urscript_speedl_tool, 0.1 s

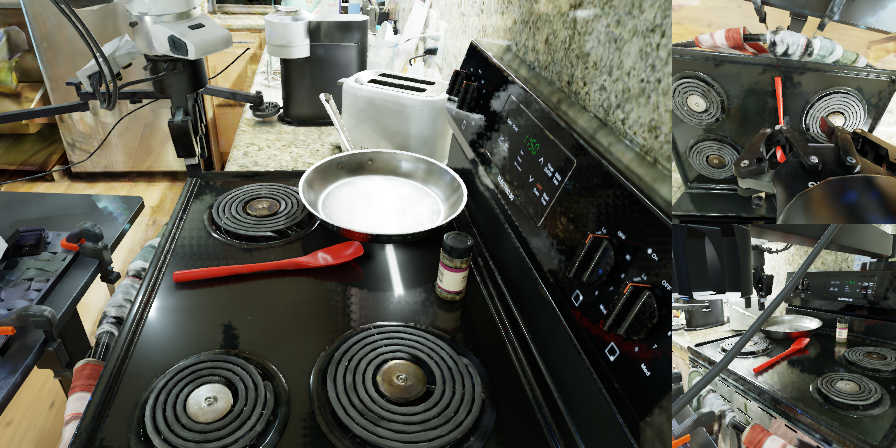R -205 336 668, 4 100 3, -12 -2 99, 55. Camera 521, 0 55 83, 100 -1 0

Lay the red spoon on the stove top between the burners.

speedl(in_tool([-0.049, -0.054, 0.089, 0.00, 0.06, -0.10]), a=5)
rq_move(112)
